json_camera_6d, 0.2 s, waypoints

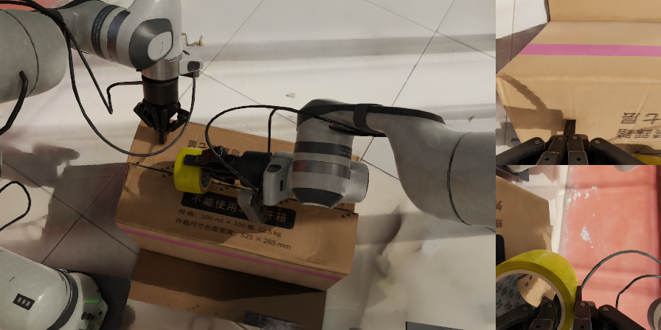R -117 -5 860, -96 -11 26, -19 -43 -88, 16. L -200 -65 973, -9 75 65, 98 19 -8, 0. Camera 1151, 0 -41 -91
{"right": {"position": [-0.117, -0.005, 0.860], "rotation": [-0.207, 0.895, -0.396, -0.188, -0.434, -0.881], "gripper": 0.016}, "left": {"position": [-0.200, -0.065, 0.973], "rotation": [0.189, -0.628, 0.755, 0.977, 0.194, -0.083], "gripper": 0.000}}

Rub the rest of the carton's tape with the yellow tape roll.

{"right": {"position": [-0.092, 0.003, 0.867], "rotation": [-0.205, 0.895, -0.396, -0.205, -0.434, -0.877], "gripper": 0.000}, "left": {"position": [-0.200, -0.061, 0.976], "rotation": [0.187, -0.629, 0.755, 0.978, 0.193, -0.082], "gripper": 0.000}}
